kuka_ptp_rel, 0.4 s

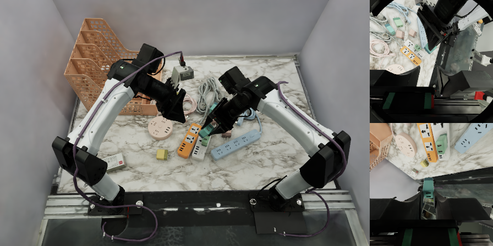R joints 36 88 85 -68 -19 76, 212 -45 220, 6 46 -89, -60 -69 -39, 26. L joints -29 91 101 -72 47 21, 230 52 292, -7 -78 -62, -87 -26 42, 51. Camera -180 46 948, 50 -1 -87, -2 -100 0

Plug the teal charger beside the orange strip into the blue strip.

R: PTP_REL {A1 2.04, A2 2.95, A3 -5.84, A4 -2.02, A5 11.02, A6 13.81}
R: GRIP(0.0)
L: PTP_REL {A1 4.44, A2 3.54, A3 -1.63, A4 -3.86, A5 -0.28, A6 -22.14}
L: GRIP(49.9)
